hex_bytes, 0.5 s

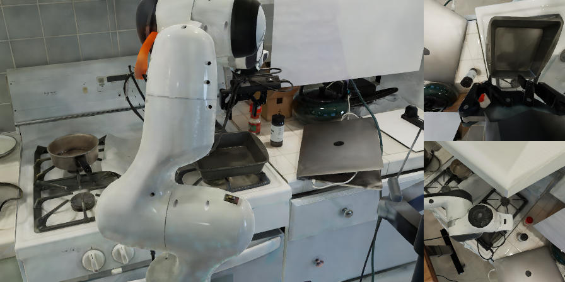R 93 586 1242, -1 98 18, -97 3 -23, 71. Camera 748, 0 48 88, 100 0 0

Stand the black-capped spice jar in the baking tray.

63B2A17C28097318562FE
